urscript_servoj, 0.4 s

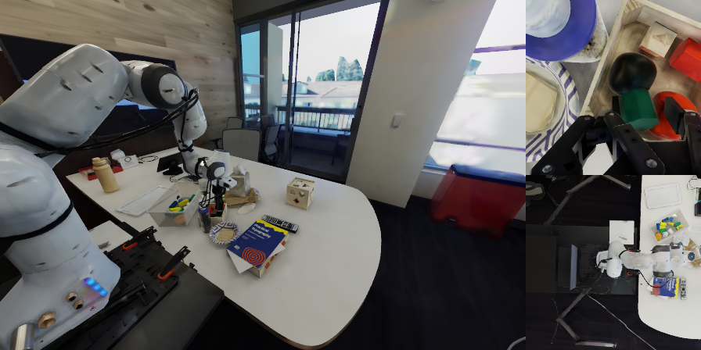R joints -5 49 9 -113 -3 153 41, 535 66 65, -16 10 -98, 61 80 -2, 51. Camera -6 -540 655, 78 45 -44, 49 -87 -1
servoj([-0.0911, 0.8490, 0.1619, -1.9791, -0.0505, 2.6713, 0.7091])
rq_move(107)

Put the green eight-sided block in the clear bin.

servoj([-0.0933, 0.8418, 0.1628, -1.9866, -0.0514, 2.6699, 0.7079])
rq_move(116)
